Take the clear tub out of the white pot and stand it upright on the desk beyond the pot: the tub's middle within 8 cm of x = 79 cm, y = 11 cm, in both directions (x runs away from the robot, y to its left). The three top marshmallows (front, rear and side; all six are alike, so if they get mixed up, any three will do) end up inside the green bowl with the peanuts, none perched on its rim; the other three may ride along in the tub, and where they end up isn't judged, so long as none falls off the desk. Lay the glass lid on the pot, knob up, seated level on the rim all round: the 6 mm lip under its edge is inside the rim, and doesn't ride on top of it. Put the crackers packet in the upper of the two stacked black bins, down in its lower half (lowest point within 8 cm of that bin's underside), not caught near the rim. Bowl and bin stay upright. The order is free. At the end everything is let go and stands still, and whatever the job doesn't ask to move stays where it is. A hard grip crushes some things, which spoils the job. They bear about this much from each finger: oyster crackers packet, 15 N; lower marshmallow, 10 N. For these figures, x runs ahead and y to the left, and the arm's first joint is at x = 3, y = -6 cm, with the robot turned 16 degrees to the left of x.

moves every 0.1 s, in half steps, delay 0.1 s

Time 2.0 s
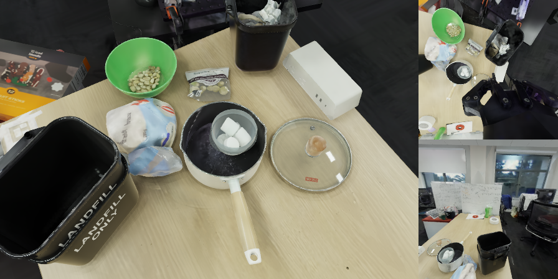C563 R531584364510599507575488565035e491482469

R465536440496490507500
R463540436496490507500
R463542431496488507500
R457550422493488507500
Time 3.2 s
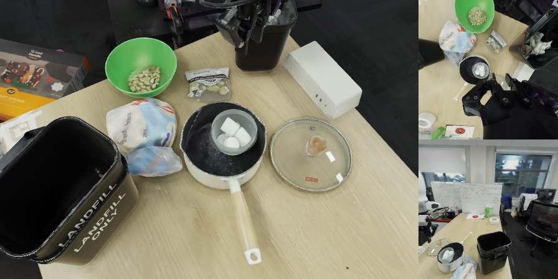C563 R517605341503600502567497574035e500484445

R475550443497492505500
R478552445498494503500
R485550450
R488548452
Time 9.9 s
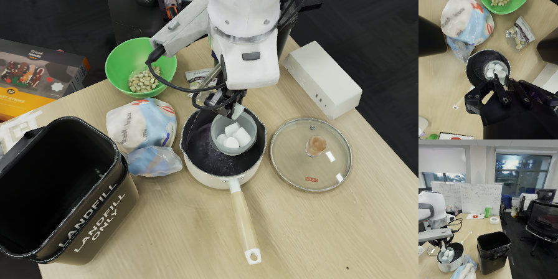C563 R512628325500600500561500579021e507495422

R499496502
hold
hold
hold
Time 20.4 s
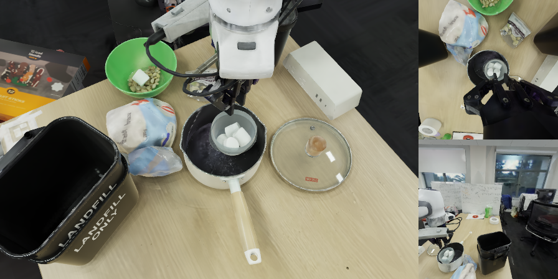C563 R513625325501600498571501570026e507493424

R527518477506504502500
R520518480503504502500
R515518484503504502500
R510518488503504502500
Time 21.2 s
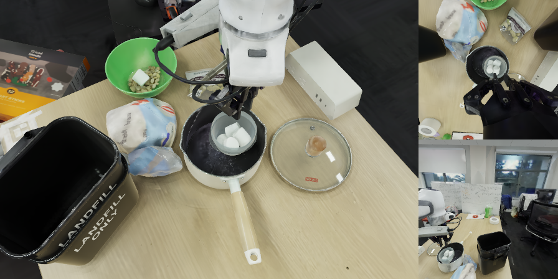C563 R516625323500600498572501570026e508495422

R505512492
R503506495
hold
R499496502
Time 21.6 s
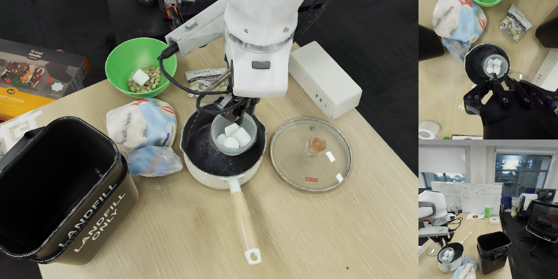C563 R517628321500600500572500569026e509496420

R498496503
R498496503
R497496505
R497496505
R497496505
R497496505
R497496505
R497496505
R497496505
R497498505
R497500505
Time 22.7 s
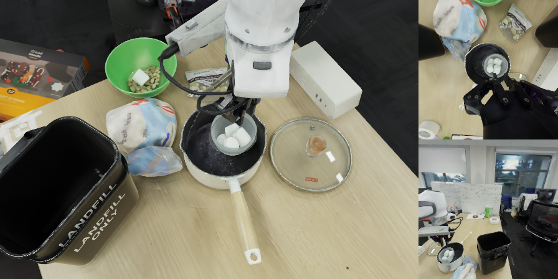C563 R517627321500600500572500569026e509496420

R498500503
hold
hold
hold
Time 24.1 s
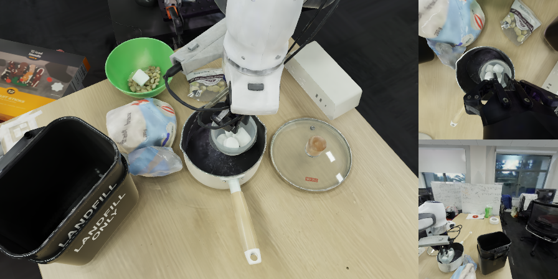C563 R516642324497600501572501569026e512501414

R510532480499500494500
R511520479497500493500
R512516477496498495500
R512514477496498495491
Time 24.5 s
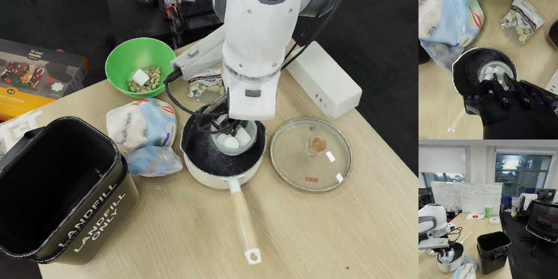C563 R516645324498600501573501568026e512503413

R511514479496498495491
R509514482498498496495
R504512486
R501508491
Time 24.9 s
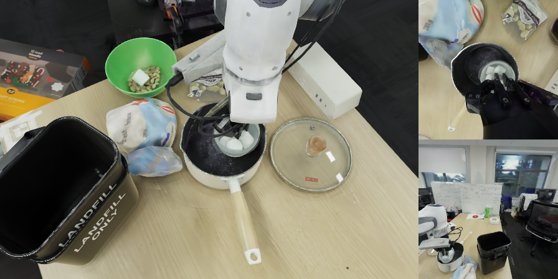C563 R517646322500600500573500569018e512504411

R500504496
hold
hold
hold
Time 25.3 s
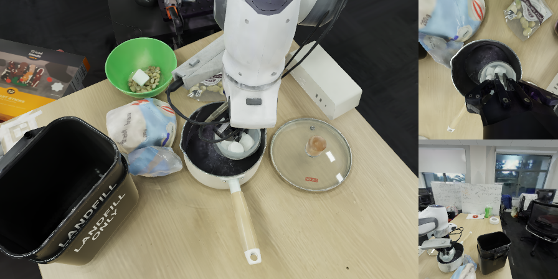C563 R517647321500600500572500569018e512504410

hold
R498474503
R498450503
R498416503
R495390508
R493386515
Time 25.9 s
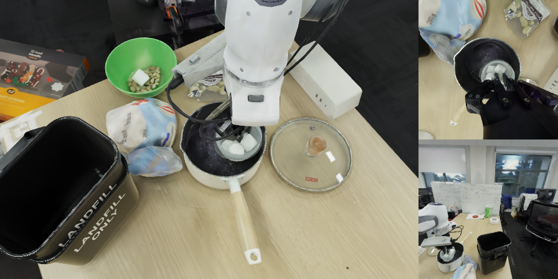C563 R518642320501600499572500569018e511503412

R491396518
R490430522
R490460522504502505500
R489482524506502506500
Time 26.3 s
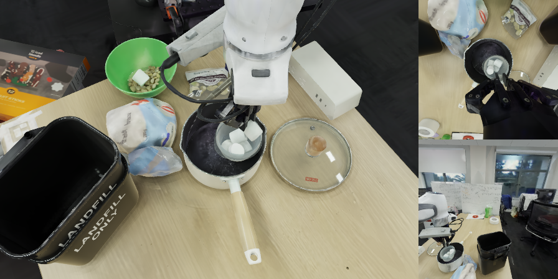C563 R518629319503600498572500570018e509498418

R489492524506502506500
R488492523506502506500
R489492521506502506500
R491490518504502505500
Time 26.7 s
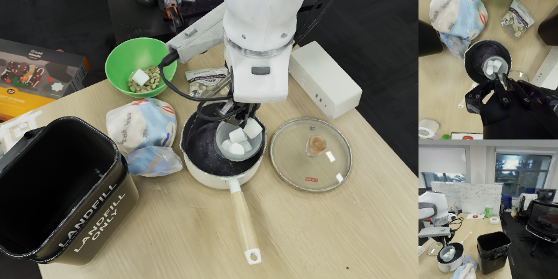C563 R518628320502600499572499570018e509497419

R497490515
R501492510
R500496507
hold
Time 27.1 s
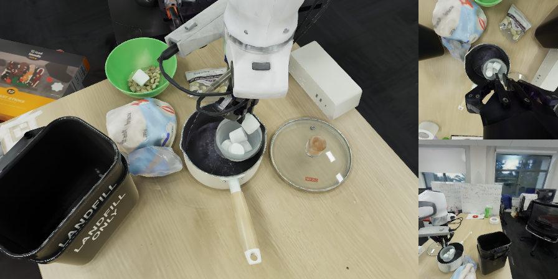C563 R517627322500600501572500569018e509496420

hold
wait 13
R480496513
R458492528
R436490547
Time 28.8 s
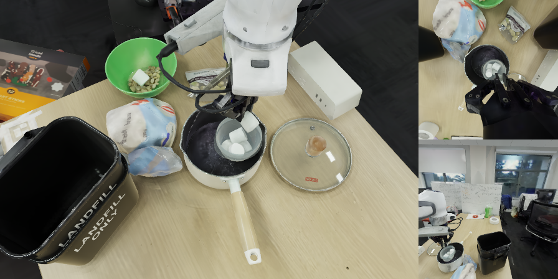C563 R515627323500600501573500569018e508495421

R423484560
R419480567
R421480571
R423482572
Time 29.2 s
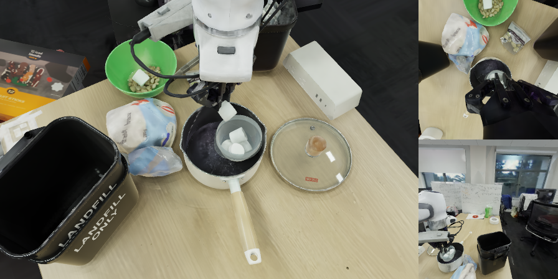C563 R505627329499600502573499568018e505493425

R425486573
R425490573
R425492573
R426494571
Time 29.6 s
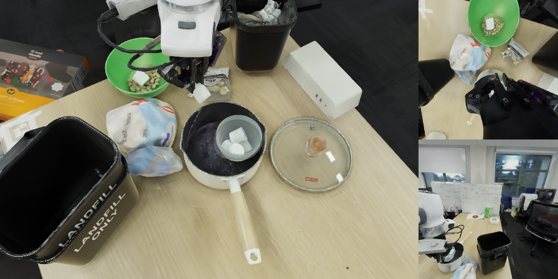C563 R493626338499600502573499568018e501489431

R427500569
R427506569
R428510568
R431524563
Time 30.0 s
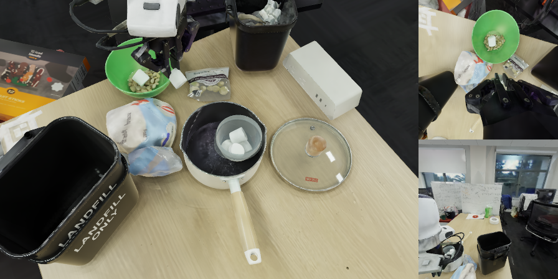C563 R482627347499600502573499568018e497487436

R437538557
R442548553
R457558541
R468564527
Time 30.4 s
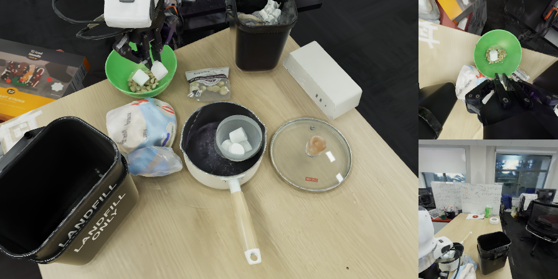C563 R472633356499600502573499569018e494487436

R478562516
R482558510
R485548505
R490534501
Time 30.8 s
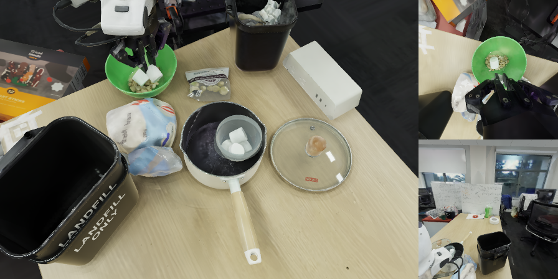C563 R469641359499600501573499569018e494489431

R493526500
R495522497
R495522497
R493524496
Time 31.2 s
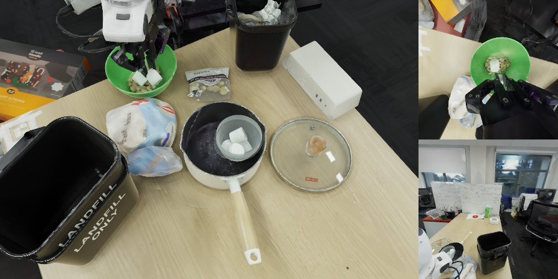C563 R468645360499600502572499569018e494491427

R492524497
R493524496
R493520496
R494514494
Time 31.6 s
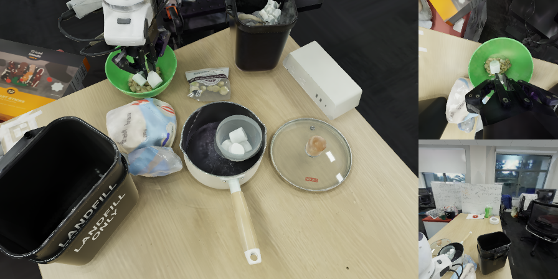C563 R468648361499600502572499569018e494492425

R495508492
R495504490
R495504490
R495504492
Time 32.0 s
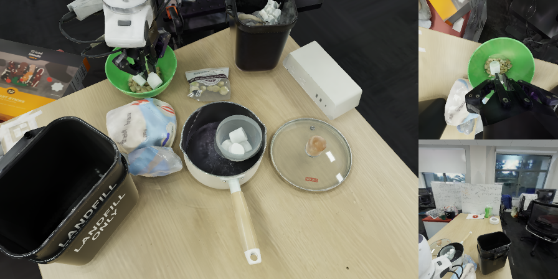C563 R467648360500600501572499569018e494492424

R496504495
R499502497
hold
hold
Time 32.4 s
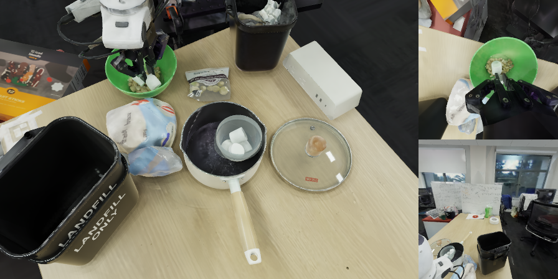C563 R467649360500600501572500569018e494493424

hold
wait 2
R499500502500502500521
R499500502500502500521
R499500502500500500517
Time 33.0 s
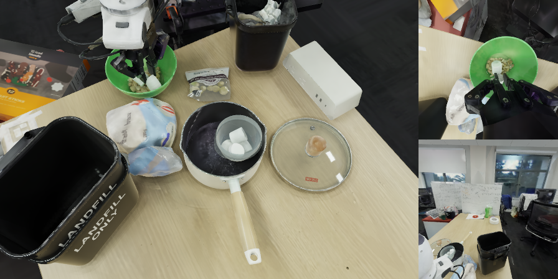C563 R467649360500600500572500569027e494493424

R499500502500500500507
hold
hold
hold
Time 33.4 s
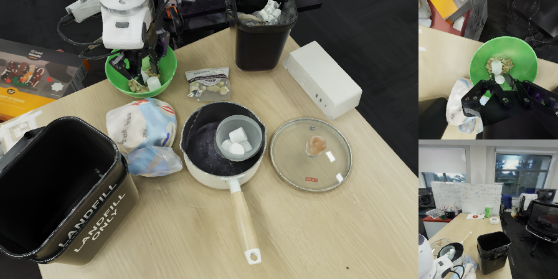C563 R467649360500600500572500569039e494492425

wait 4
R504470498500504500500
R509442494500510500500
R526402478500518500500
R547372468500526500500
R565378458501532498492
R573398457501538498492
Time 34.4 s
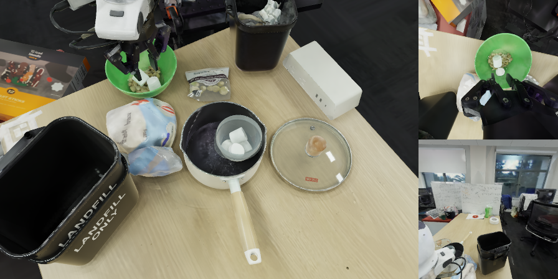C563 R470636354500600499579501562036e495489431

R563428465503536499500
R561456461504536500500
R562474455506536502500
R568482446508536503500
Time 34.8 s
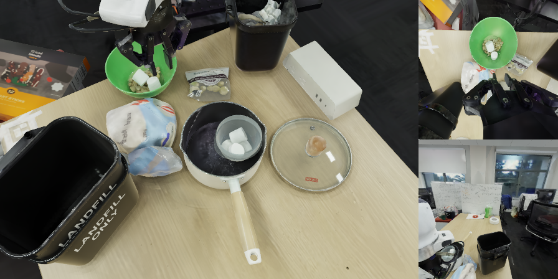C563 R479627348501600497587500549031e496487437

R551490457508526503500
R554498454507528504500
R557502449507530504500
R567502441506534502500
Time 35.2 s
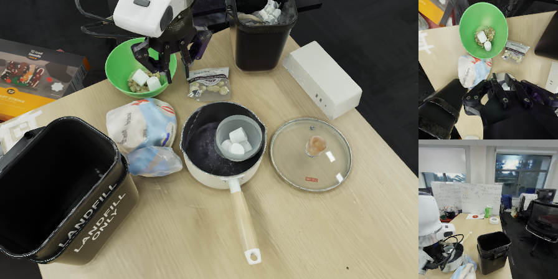C563 R487625341501600497593500537031e499488435

R556504453506526502500
R559506450506528502500
R561506446506530502500
R571506438506534502500
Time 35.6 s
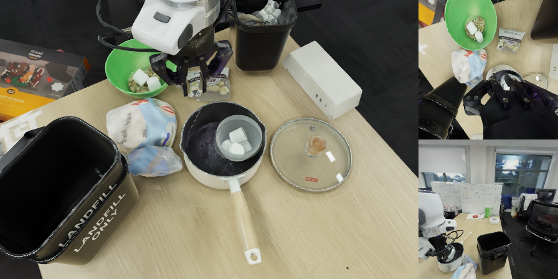C563 R496625333501600497597500525031e502490430

R559506450506528502500
R559508450506528502500
R554510454506526502500
R551508454506526502500
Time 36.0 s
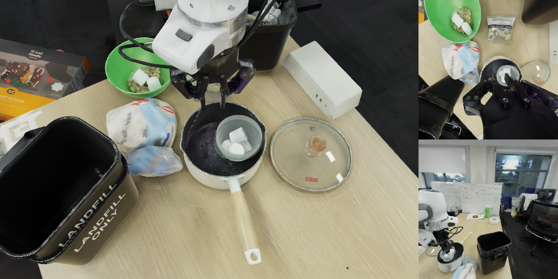C563 R504626325501600497599499512031e506493425

R548508459506524502500
R542508465506520502500
R530506479506516502500
R525504483506514502500
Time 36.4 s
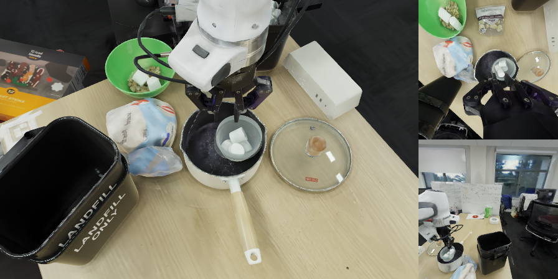C563 R510626319501600497600499503031e509496421

R523504486506512502500
R525502487506512502500
R525502487506512502500
R525504487505512503500
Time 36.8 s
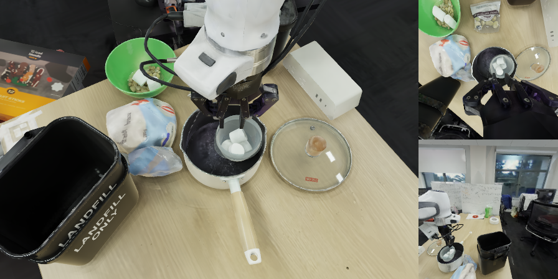C563 R512627317501600498600499499031e510497419

R525504487505512503500
R523504491506510502500
R518502495506508502500
R513502499506508502500
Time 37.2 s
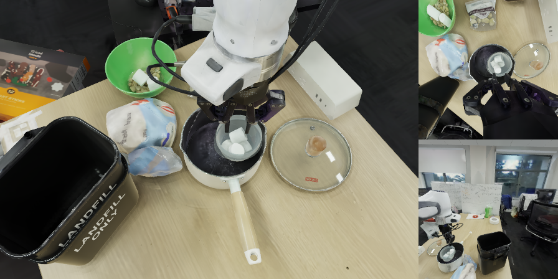C563 R514627315501600498600499497031e511499417

R511500502505506503500
R511500502505506503500
R509500504505506503500
R508500503505504503500
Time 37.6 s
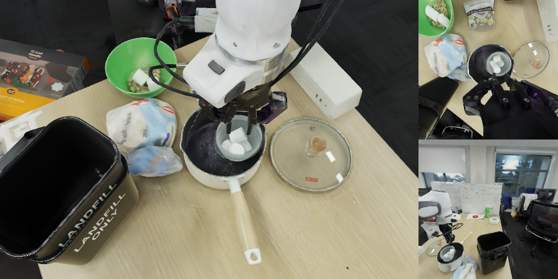C563 R515627315501600498600499495031e512499417

hold
R496500500
R491500499
R493500500
